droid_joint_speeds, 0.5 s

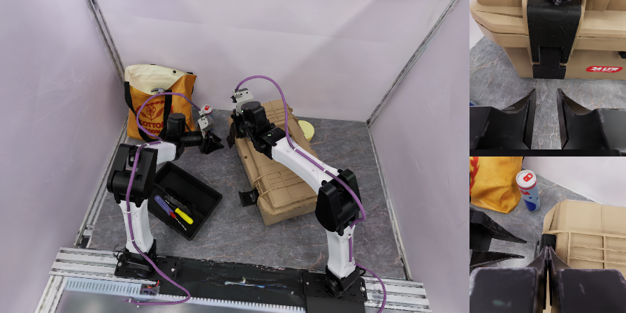R joints 39 119 104 -12 11 4, 477 57 220, 79 43 -44, 48 -88 0, 0. L joints -5 115 66 21 59 22, 460 119 123, 38 -90 -23, -92 -40 5, 26. Camera -144 30 953, 55 3 -84, 9 -100 3

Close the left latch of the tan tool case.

[0.00, 0.00, 0.01, -0.01, 0.00, 0.01, 1.00, -0.07, 0.11, 0.04, 0.11, -0.06, -0.06, 0.68]
